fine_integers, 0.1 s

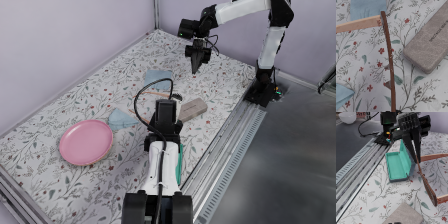R 225 -120 204, -34 88 -32, 93 36 0, 2. L 211 87 126, 45 -63 -63, -89 -33 -31, 3. Camera -42 428 714, 36 -50 -79, -81 -58 0
22485,-12026,20426,-11206,-16350,-7995,244,21126,8704,12601,20573,-16682,12098,346

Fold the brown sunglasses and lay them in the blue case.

22485,-12026,20426,-11206,-16350,-7995,276,20223,6310,15964,15596,-18674,14436,0
